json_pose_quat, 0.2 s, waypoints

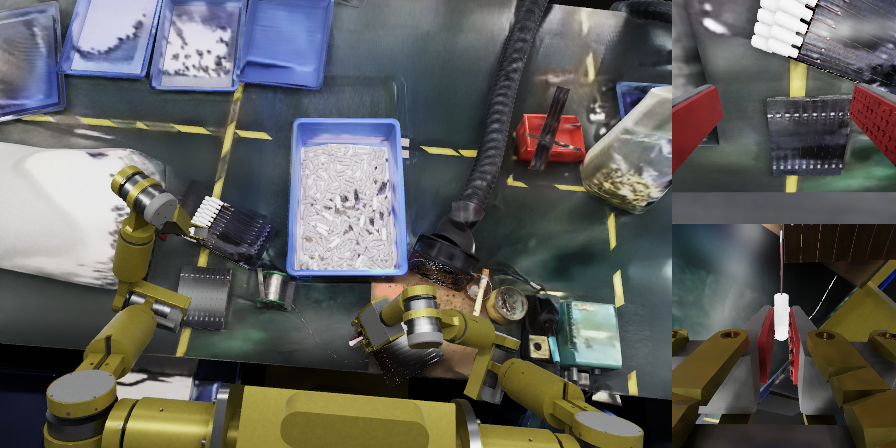R 206 -33 70, -16 27 -95, -87 -49 1, 10. L 413 421 131, 1 0 -100, -2 -100 0, 83. Camera 79 30 1268, 34 1 -94, 8 -100 2
{"right": {"position": [0.206, -0.033, 0.070], "rotation": [0.076, -0.852, 0.498, 0.139], "gripper": 0.010}, "left": {"position": [0.413, 0.421, 0.131], "rotation": [0.000, -1.000, 0.012, -0.003], "gripper": 0.083}}

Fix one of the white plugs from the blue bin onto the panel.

{"right": {"gripper": 0.007}}
